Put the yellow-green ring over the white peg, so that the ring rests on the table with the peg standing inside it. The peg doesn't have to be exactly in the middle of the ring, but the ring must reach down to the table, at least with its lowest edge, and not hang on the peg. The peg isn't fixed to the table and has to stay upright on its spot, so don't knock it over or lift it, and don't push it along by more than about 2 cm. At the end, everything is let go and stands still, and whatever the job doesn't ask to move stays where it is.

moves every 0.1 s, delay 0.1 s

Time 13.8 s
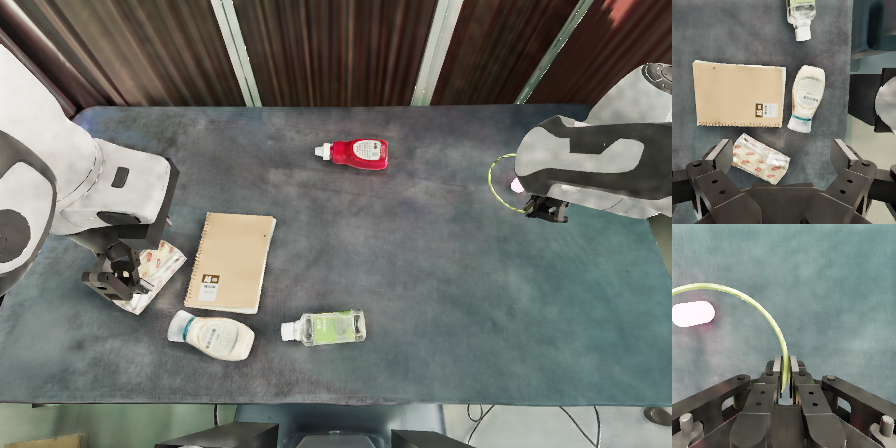C565 R594662332500600502495502400006e564531241 L434616293501600497495497400085e428530176

R530536525
R520543519
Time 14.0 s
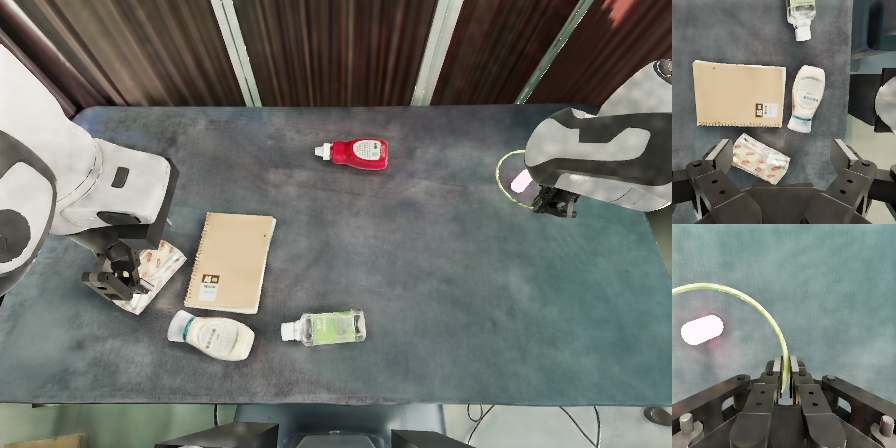C565 R599664335500600501495501400006e566533244 L434616293501600497495497400085e428530176

R513544516
R509540515
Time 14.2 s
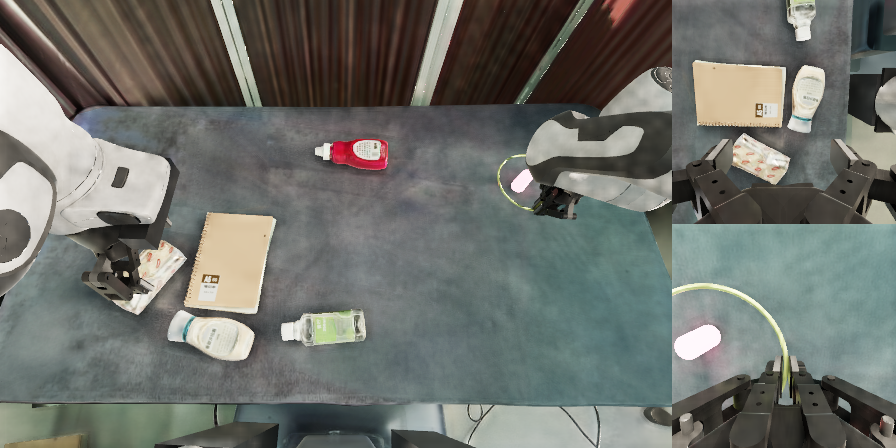C565 R601667336499600500495500400006e567535247 L434616293501600497495497400085e428530176

R507534514
R506528514
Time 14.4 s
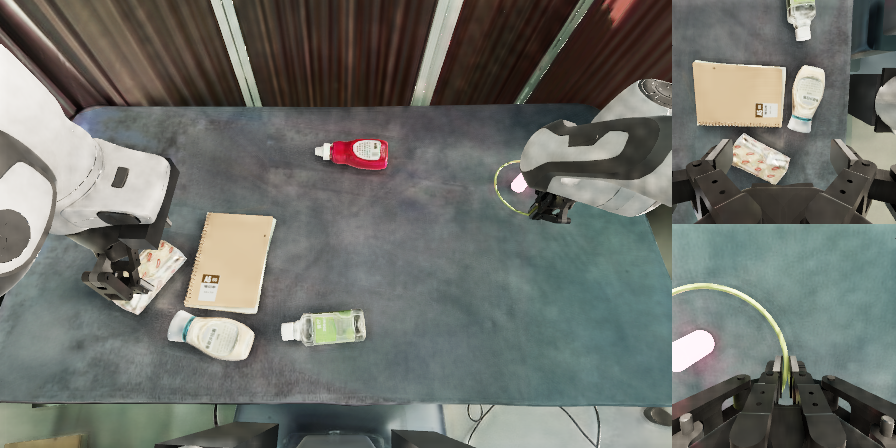C565 R601673336499600499495499400006e569538251 L434616293501600497495497400085e428530176

R505523514
R505519513
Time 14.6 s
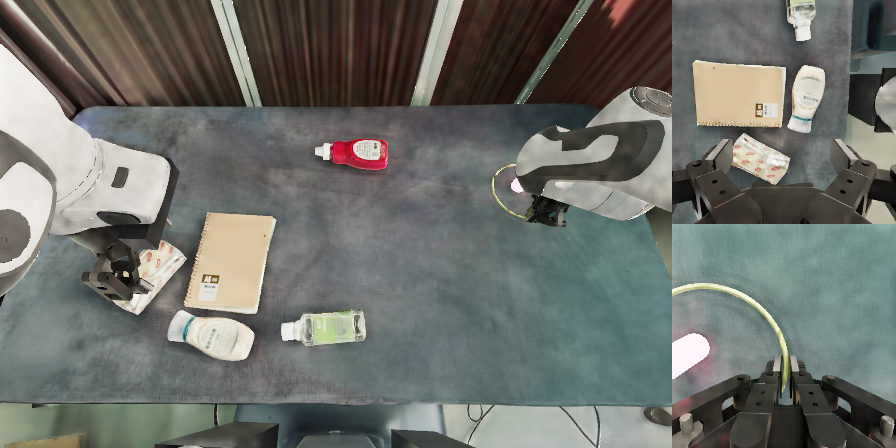C565 R602678336499600499495499400006e569540254 L434616293501600497495497400085e428530176

R505517513
R506517512
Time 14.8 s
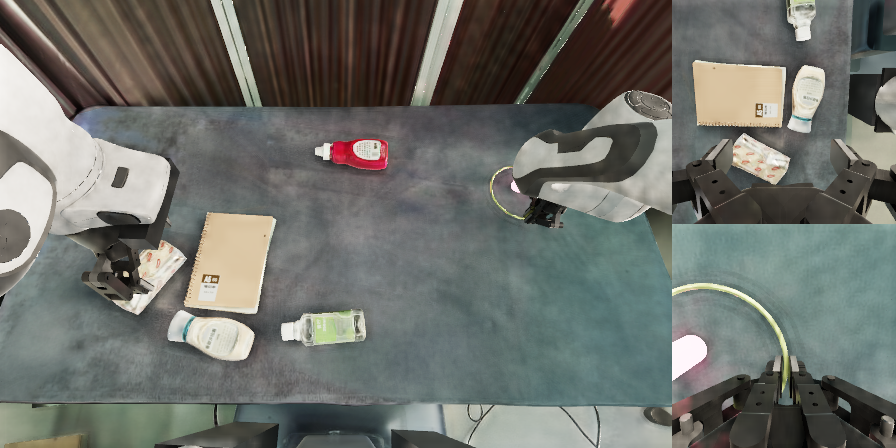C565 R602679336499600499495499400006e569541255 L434616293501600497495497400085e428530176

R506517512
R506517512
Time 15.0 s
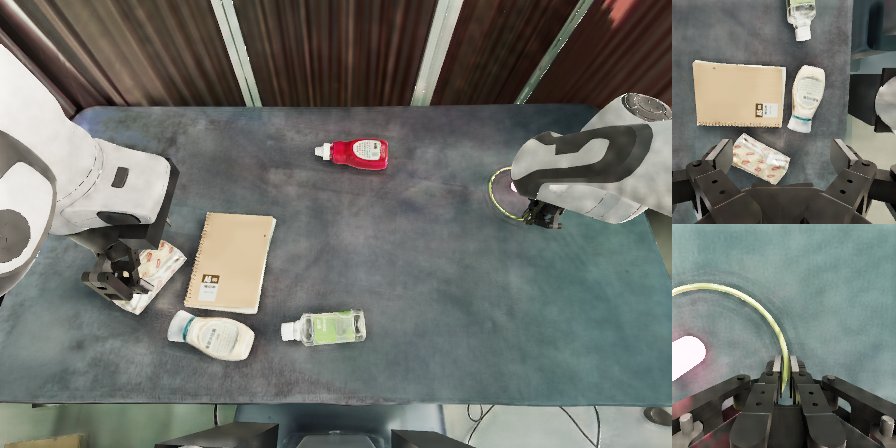C565 R602681336499600499495499400006e570542256 L434616293501600497495497400085e428530176

R505515511
R505512511
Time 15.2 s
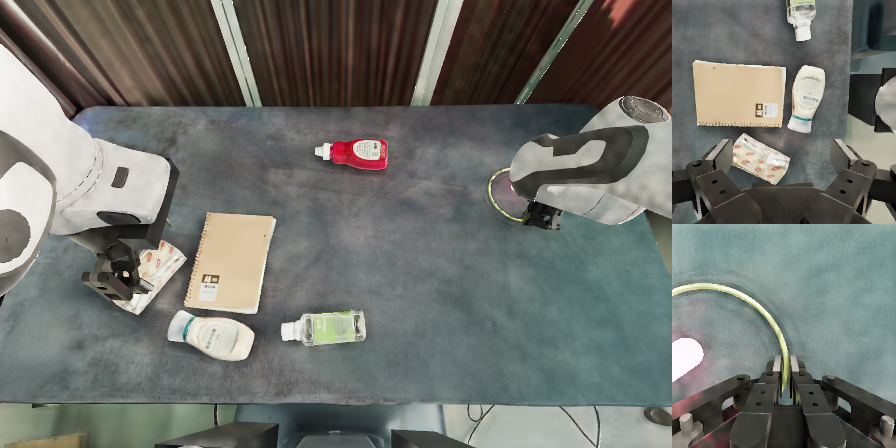C565 R602682336499600499495499400006e570542256 L434616293501600497495497400085e428530176

R505509511
R506507512
